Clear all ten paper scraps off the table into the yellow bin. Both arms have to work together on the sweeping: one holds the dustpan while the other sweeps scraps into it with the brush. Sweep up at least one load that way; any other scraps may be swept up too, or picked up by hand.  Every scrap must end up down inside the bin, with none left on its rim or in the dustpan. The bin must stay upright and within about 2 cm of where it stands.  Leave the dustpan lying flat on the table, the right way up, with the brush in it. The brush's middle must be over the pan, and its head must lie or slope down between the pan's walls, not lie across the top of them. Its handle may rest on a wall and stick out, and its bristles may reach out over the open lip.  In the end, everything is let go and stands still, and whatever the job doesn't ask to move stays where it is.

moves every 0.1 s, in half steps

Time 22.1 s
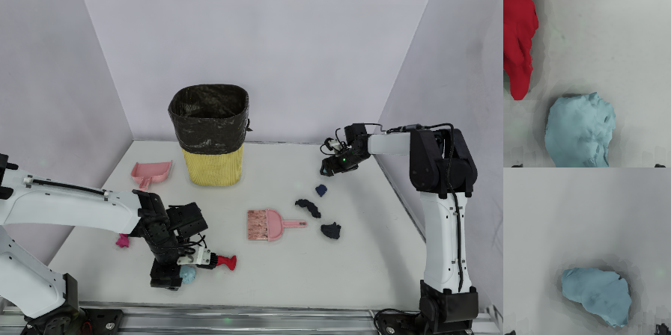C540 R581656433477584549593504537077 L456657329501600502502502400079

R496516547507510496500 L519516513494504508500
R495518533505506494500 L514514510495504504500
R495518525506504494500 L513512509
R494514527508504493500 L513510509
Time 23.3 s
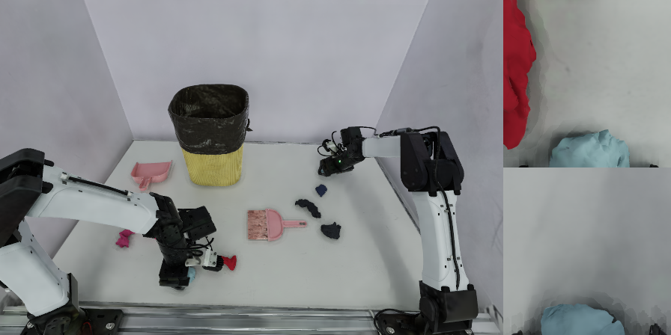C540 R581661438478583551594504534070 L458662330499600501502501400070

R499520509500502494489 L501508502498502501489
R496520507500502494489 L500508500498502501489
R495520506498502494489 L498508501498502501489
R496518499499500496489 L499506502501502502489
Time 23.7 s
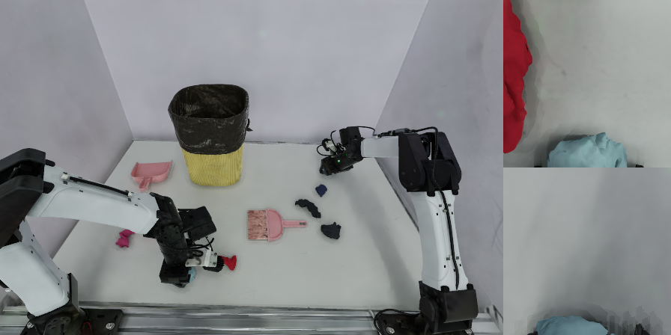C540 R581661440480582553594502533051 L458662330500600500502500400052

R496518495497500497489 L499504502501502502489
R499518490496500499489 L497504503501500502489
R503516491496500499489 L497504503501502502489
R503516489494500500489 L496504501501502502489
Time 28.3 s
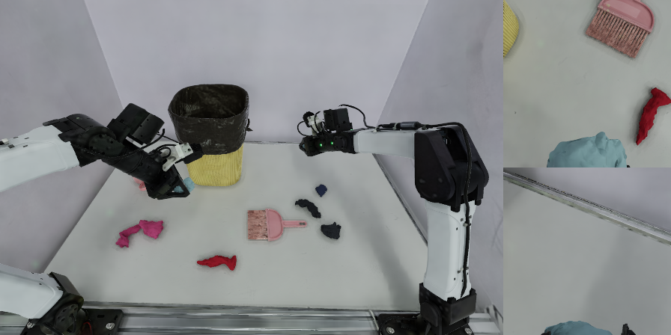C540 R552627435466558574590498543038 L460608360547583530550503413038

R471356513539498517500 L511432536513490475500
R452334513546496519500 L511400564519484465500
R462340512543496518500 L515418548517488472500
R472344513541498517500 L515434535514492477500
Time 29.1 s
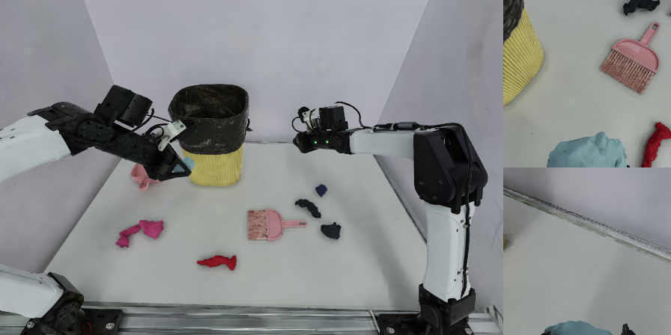C540 R545620436462550578589498545038 L461596368555573541558501419038

R474342512539498519500 L510444539513494481500
R458340507540496521500 L510430553515490474500
R440340504542494523500 L509412579519486467500
R446354502537494520500 L508418575518486471500
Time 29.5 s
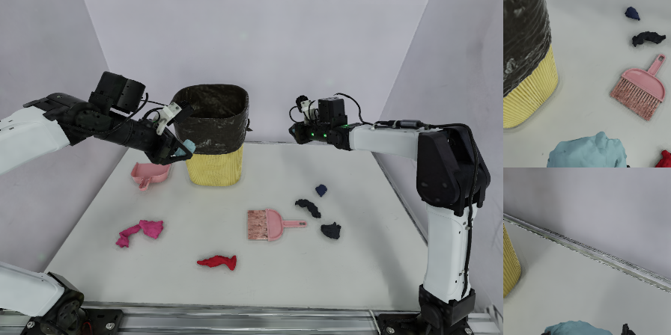C540 R541611436459542581589498546038 L461590374559566546562500421038

R433342500542492523500 L510406589524486468500
R430342498541492525500 L511412584524488468500
R453360502536496522500 L508426569519492473500
R439358500537494524500 L506424575521490473500
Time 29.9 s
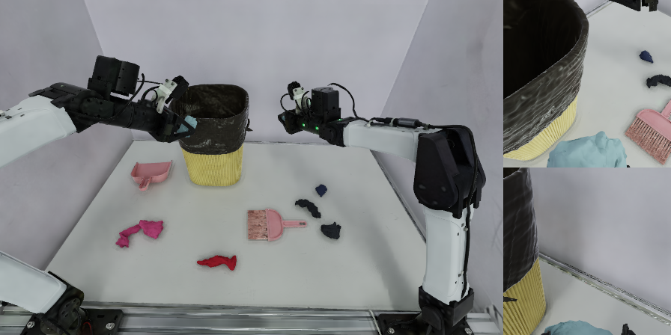C540 R530598436452529583587498550038 L461581387562554556568498426038

R437376498534492523500 L507428571520494475500
R429378499534492523500 L508422581523492472500
R422384497532490524500 L504426587523492474500
R439406498527492521500 L504436568520494477500
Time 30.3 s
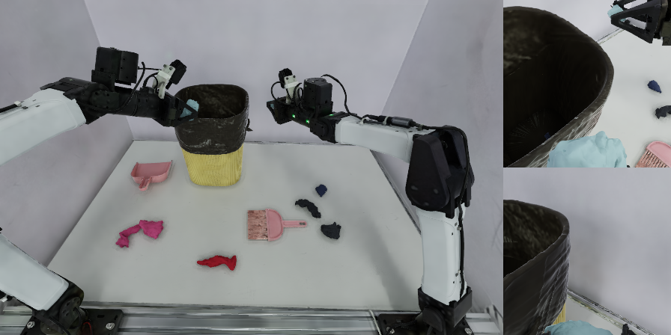C540 R519586435447516583584499554038 L462574397565545562571496429038

R444414496525494520500 L505436570521494479500
R446416496525494520500 L503436577521494479500
R442410495527494519500 L502434587522494477500
R434410491527492521500 L498442597523492478500
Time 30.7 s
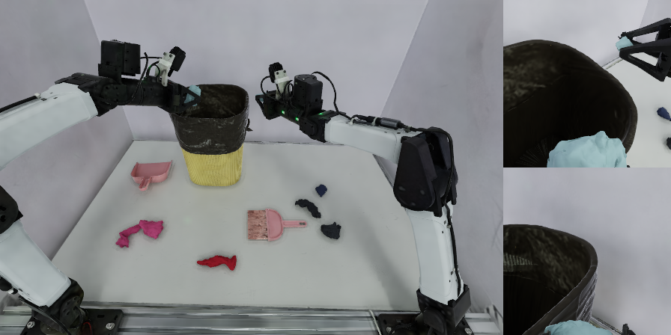C540 R508580435442507581581500558038 L462569410566534567573494432038

R433412487525490522500 L499450599521494479500
R435416486525490522500 L498450597521494481500
R437420486525492520500 L498452597521494481500
R436424484525492520500 L496458595520494483500
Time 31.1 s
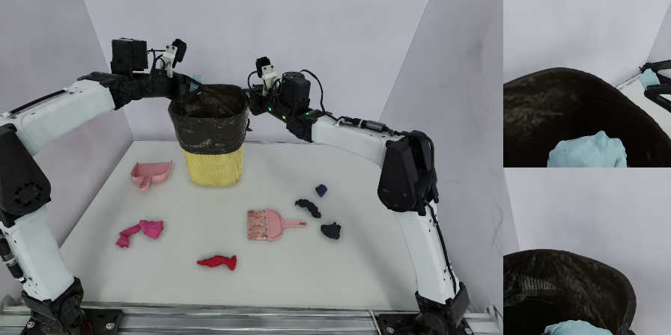C540 R497574434438497578578501562038 L462567426565526571575492434038

R434428483523490520500 L495464594520494483500
R433432479523490520500 L495472594519494486500
R435436478523490520500 L493480592517494488500
R436440476523490520500 L493484592515494489500
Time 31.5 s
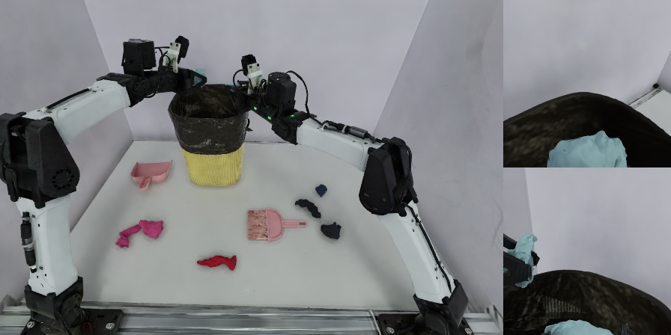C540 R486571432434489574574501567038 L462568441564519574576492436038

R445444479520492519500 L492484582516496491500
R456448480518494518500 L491488572514496491500
R479450486515496514540 L493484544511498495537
R497454490512498511540 L496476522509498495537
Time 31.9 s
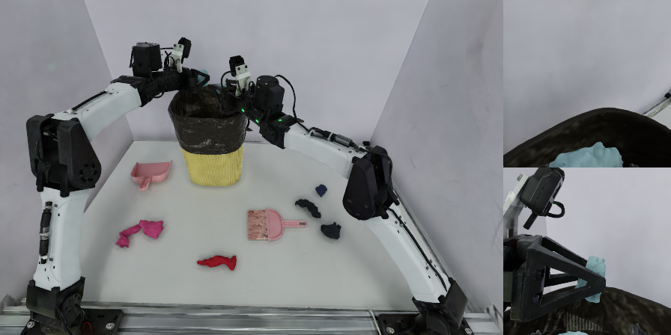C540 R478570430431483571572501570049 L461571451563516576577492437048

R506456494509500510528 L497470505510498497526
R508454493509500510500 L498468499510498497500
R508454493509500510500 L496472499508500498500
R508456493509500510500 L498472499508500498500
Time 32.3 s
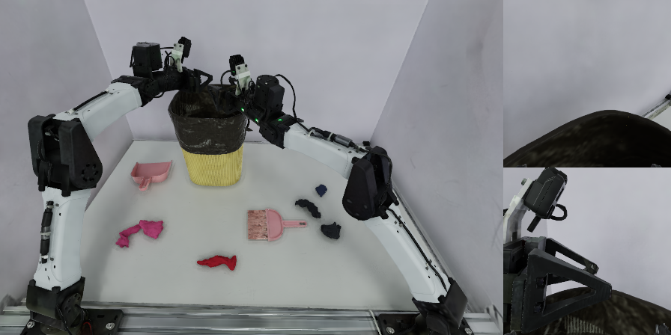C540 R477569429431482571572501570077 L461570452563515576577492437074

R509462495509500508500 L498472499508500498500
R526478496494508506500 L485476473505506509500
R544496495476514503500 L473482446502512520500
R565510493460520500500 L461488420499516530500
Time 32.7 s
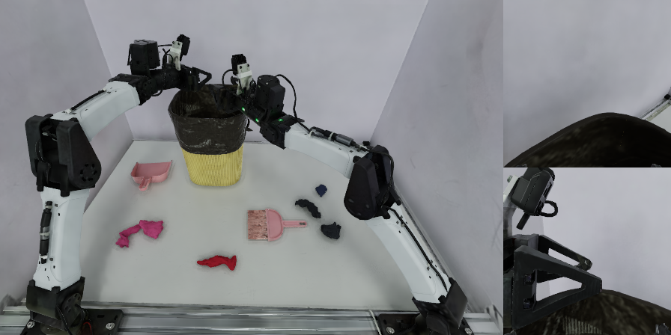C540 R479570430434484573574505567077 L460569450565516575576495435074

R579502486454522499500 L454490397497520537500
R590488481455524503500 L455490388495522539500
R594496478453526504500 L461506386494524542500
R592522478450528501500 L462534390488524543505
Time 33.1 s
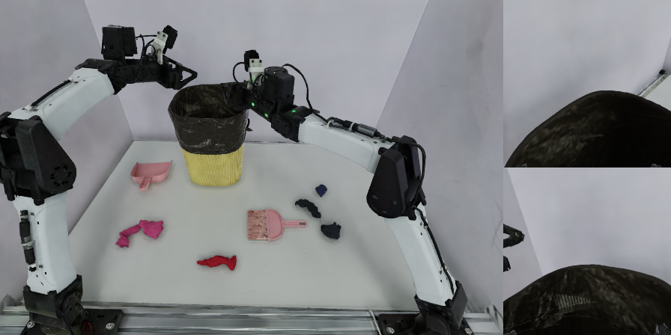C540 R489569426441498581579519558077 L452561436567523570571509430075

R593548482445530498500 L463558394484526545505
R593564484443530497496 L460572397482526545500
R597572483443532497500 L460574395484526545500
R600572478444532496500 L461576393484526545500
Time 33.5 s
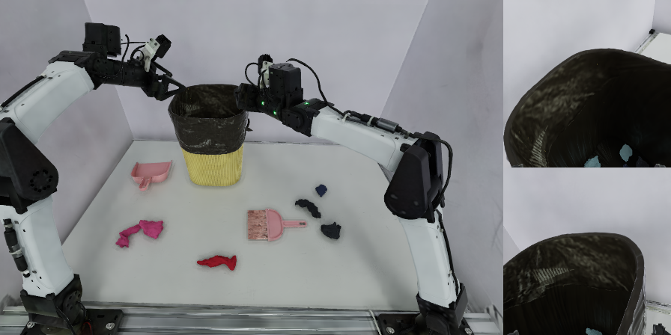C540 R499575424452518586585532541074 L446567425567538564561520423078

R603570473445534498500 L462574390486526544500
R601568469447534497500 L463574392488528543500
R600568465447534497500 L463580392488528541500
R600572463449534497500 L462586397486528542505
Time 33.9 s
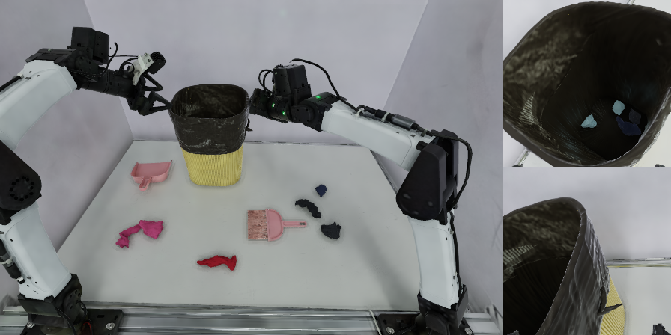C540 R510583422464538585589540520074 L440573413564552557549530418079

R601578461448534495500 L463590398486528542505
R601580461450534494495 L464592402484530543505
R600580459450536492495 L462596405484528543500
R598580457451536492500 L459598408483528541500
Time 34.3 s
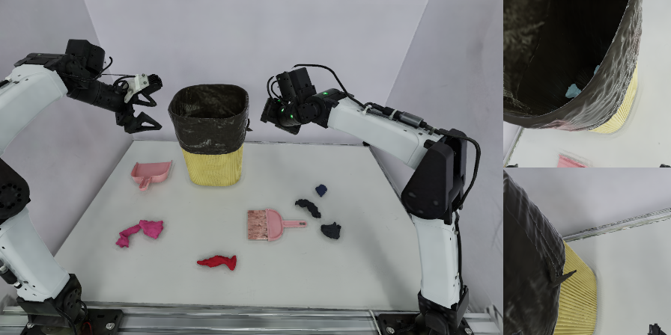C540 R520593418476556579591542498070 L435583403560564548533536412084

R597578456451536492500 L459602408481528541500
R595574456453536491500 L460600410481530539500
R595572456455536489500 L460600412481530539500
R592574457457536488500 L462602411478530536500
